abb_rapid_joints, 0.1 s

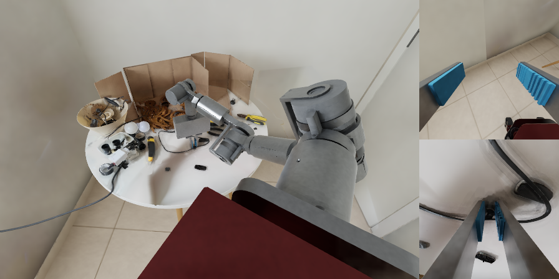R joints 145 -71 78 47 21 -101 -147, 408 -549 15, 0 0 -100, -60 -80 0, 14. L joints -77 -90 105 -101 19 42 -23, 462 366 -36, 75 -1 -66, 0 -100 2, 74. Torso joints 166. Base. Head -58 46. Camera 21 -65 682, 37 -59 -72, -85 -53 0
T_ROB_R: MoveAbsJ [145.1,-71.0,77.8,46.6,21.0,-100.5,-147.4], vmax, fine, tool0;
T_ROB_R: g_MoveTo 14.1;
T_ROB_L: MoveAbsJ [-77.0,-89.5,105.3,-101.1,18.7,41.9,-22.7], vmax, fine, tool0;
T_ROB_L: g_MoveTo 74.0;
Set_torso [166.0];
Set_base [0.0,0.0,0.0];
Set_head [-58.0,45.8];

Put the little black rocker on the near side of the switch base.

T_ROB_R: MoveAbsJ [145.3,-71.0,77.8,46.2,21.0,-100.4,-147.4], vmax, fine, tool0;
T_ROB_R: g_MoveTo 8.0;
